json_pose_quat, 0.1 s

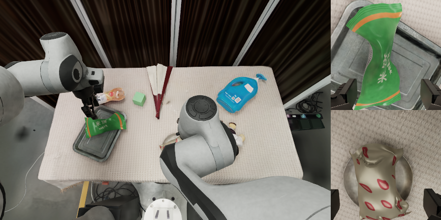R 327 -94 156, 1 -1 -100, -90 -43 -1, 85. L 441 292 156, -29 -6 -95, -93 -20 30, 66. Camera 161 -16 842, 39 1 -92, 4 -100 0
{"right": {"position": [0.327, -0.094, 0.156], "rotation": [0.002, 0.846, -0.534, 0.009], "gripper": 0.085}, "left": {"position": [0.441, 0.292, 0.156], "rotation": [0.117, 0.769, -0.621, -0.095], "gripper": 0.066}}

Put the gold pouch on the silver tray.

{"right": {"position": [0.327, -0.082, 0.137], "rotation": [-0.002, 0.855, -0.518, 0.000]}, "left": {"position": [0.451, 0.293, 0.138], "rotation": [0.134, 0.779, -0.604, -0.100]}}
